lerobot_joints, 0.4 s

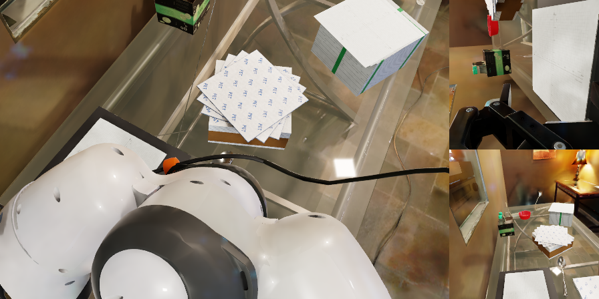R joints 28 64 53 -101 -104 65 60, 410 445 85, 80 -51 -31, -27 16 -95, 86. Camera 151 201 801, 45 -6 -89, -3 -100 6
{"j1.pos": 28.3, "j2.pos": 64.1, "j3.pos": 52.5, "j4.pos": -101.0, "j5.pos": -104.2, "j6.pos": 65.5, "j7.pos": 60.2, "grip.pos": 95}

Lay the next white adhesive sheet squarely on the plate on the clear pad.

{"j1.pos": 18.3, "j2.pos": 57.1, "j3.pos": 53.8, "j4.pos": -112.4, "j5.pos": -100.4, "j6.pos": 65.2, "j7.pos": 64.5, "grip.pos": 48}
